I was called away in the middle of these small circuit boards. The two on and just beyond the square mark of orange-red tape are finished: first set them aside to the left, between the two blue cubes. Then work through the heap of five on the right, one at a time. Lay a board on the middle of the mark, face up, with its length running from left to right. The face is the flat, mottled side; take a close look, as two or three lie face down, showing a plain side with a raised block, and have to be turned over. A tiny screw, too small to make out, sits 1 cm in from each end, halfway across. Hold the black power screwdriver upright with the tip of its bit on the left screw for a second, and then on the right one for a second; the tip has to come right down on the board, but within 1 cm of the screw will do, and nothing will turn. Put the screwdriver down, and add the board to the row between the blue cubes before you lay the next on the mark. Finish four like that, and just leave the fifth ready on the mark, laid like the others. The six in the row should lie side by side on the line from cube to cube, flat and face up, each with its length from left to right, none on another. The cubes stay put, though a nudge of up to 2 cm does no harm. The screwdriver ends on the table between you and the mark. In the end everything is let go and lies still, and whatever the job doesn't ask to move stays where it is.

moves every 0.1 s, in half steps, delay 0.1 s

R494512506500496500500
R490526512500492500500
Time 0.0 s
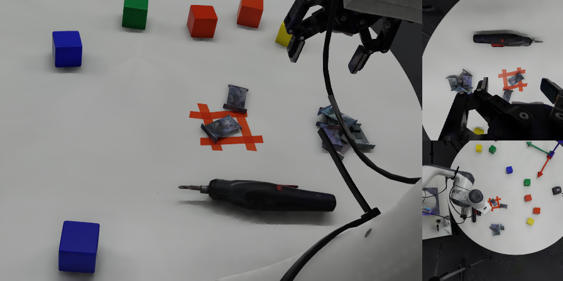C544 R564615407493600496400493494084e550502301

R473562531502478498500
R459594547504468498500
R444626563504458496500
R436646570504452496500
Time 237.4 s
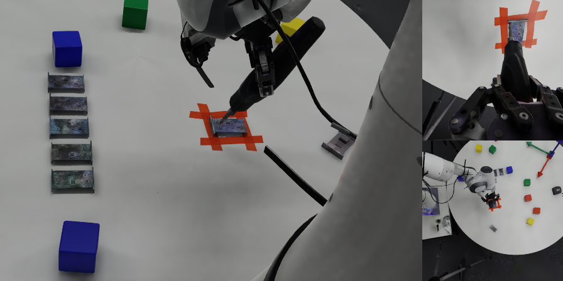C544 R553641424528596506490497599043e541510325

R491500404494500576490
R488502408496498576490
R486502412498498576490
R484502416498498576490
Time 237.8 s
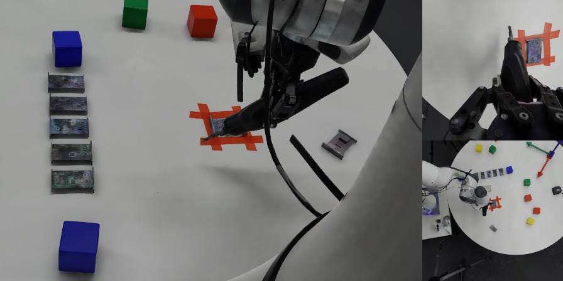C544 R554646413494600502495498600043e546508321

R480500415498498578490
R474500421498498582490
R472502429500498584490
R473508443500498578490
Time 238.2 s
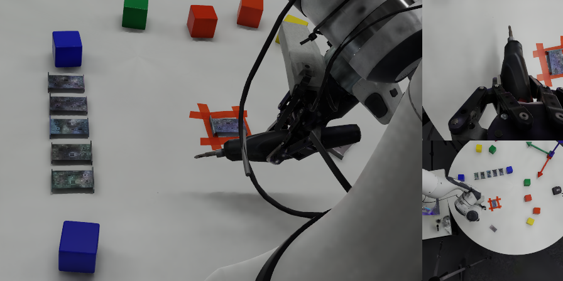C544 R555652399458591499499501600043e551508322

R475510457502498570490
R474516485505498552490
R472520505507498538490
R469518519507496526490
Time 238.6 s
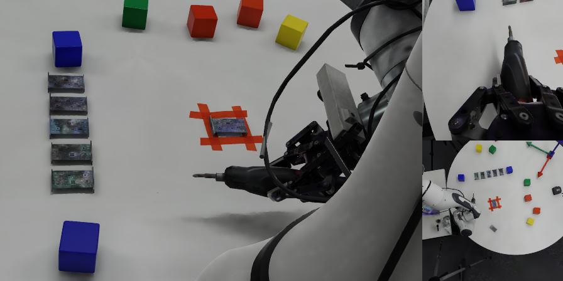C544 R556660388434575498501504600043e557514332

R467514525507496520490
R467502527510496518490
R469490529510496516490
R471476529510498516490
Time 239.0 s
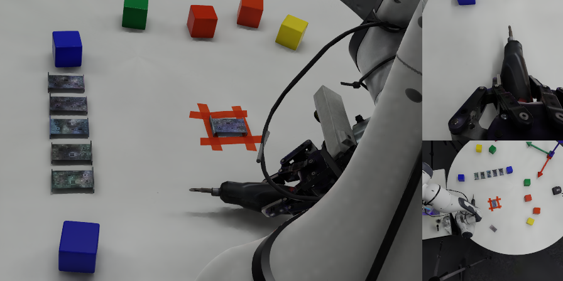C544 R556667387432573496500505600043e559518338

R471468529510498516490
R471462527512498516490
R469458525512498516490
R469458525512498516490
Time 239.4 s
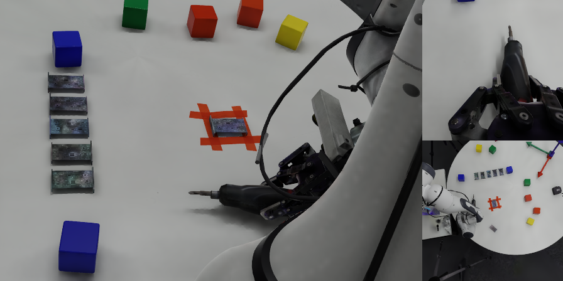C544 R556668388432573496499505600043e559520340

R469458523510498514490
R475462519508500512490
R482470512506500508490
R490478504504500506490
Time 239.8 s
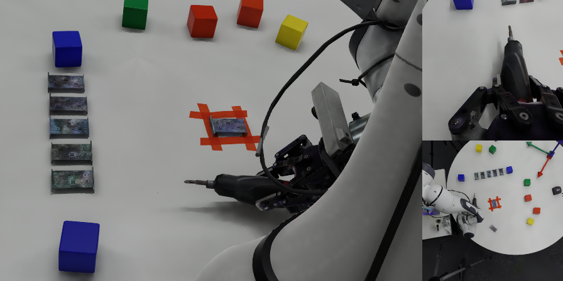C544 R553665391428569498499501600043e559519339

R494486500
R498494496
R498500494
R498502494
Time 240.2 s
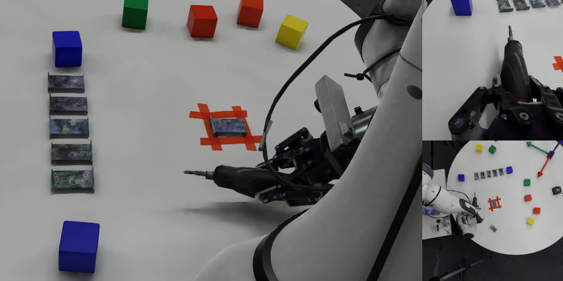C544 R552663392427568499499500600043e560519338

R496502492
R498502494
R498502496
hold
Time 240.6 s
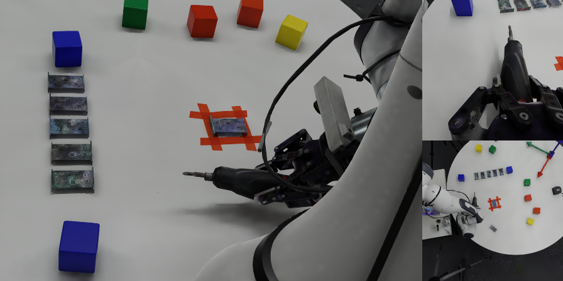C544 R552663391427568499499500600043e560519338

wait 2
R502504500
R502508500
R502518500
R502526500
R502534502
R504542502
R504544502
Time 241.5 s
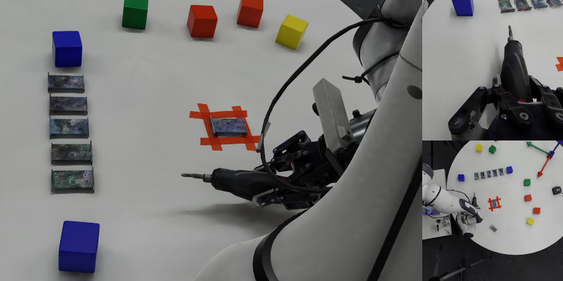C544 R551664391427568499499500600043e560519339

R506544504
R506538506
R508534508
R510528510500500498540
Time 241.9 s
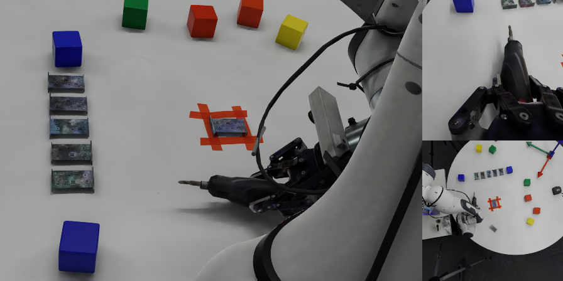C544 R551667390427568499499500600043e560520340

R510524512500500498540
R510522512500500498540
R510522510500500498535
R510522508500500498526
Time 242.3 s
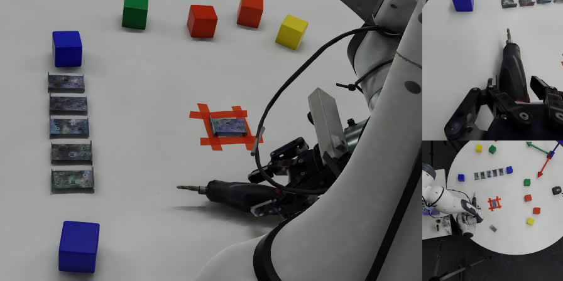C544 R551667390427568499499500600062e560521341

R508522506500500498518
R506522504498500498510
R504518502
R502510502
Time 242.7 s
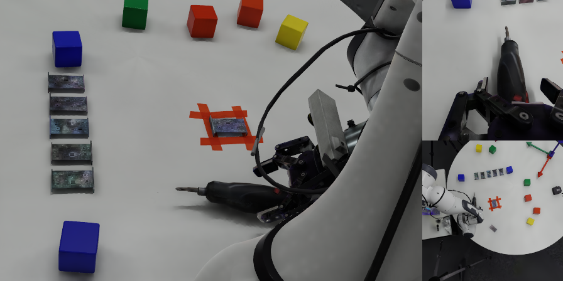C544 R552669391427568499499500600084e560522342

R502504502
hold
R500496500
R500494500
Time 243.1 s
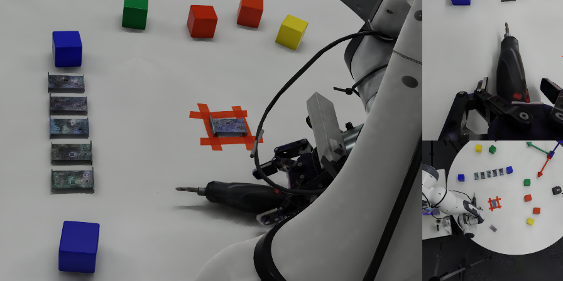C544 R552671391427569499499501600084e561523343

R500496498
R500496498
R500480498
R500464498
R498434502502496498500
R498408502504492498500
R492416512510472490500
R485434522516454484500
